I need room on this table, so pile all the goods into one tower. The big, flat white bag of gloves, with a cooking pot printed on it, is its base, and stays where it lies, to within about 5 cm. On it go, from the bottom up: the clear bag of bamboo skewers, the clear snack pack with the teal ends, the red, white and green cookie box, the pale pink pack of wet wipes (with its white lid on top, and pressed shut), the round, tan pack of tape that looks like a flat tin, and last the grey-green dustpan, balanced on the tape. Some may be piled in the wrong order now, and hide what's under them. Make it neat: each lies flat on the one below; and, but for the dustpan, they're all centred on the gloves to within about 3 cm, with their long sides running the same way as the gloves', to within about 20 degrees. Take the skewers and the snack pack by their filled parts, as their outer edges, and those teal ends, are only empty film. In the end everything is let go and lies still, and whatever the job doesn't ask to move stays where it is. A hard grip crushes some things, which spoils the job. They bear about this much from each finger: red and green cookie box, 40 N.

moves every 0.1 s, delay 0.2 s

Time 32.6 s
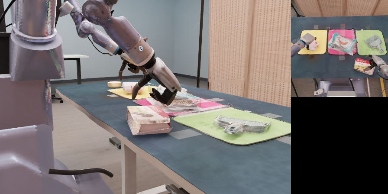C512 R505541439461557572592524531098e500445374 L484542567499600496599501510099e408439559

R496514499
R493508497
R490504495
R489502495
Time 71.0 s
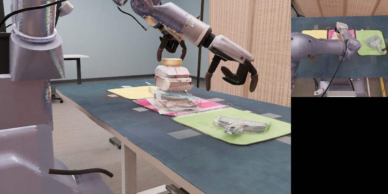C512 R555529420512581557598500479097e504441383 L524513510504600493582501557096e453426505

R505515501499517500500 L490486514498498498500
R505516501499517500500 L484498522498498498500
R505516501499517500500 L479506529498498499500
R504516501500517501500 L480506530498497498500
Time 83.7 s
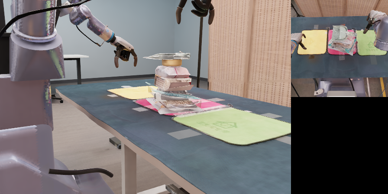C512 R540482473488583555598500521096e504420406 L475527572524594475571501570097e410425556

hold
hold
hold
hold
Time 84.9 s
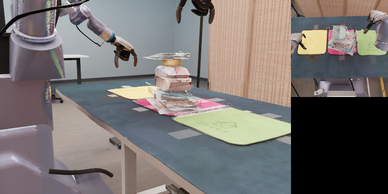C512 R540482473488583555598500520097e504420406 L475527572524594475571501570097e410425556

done
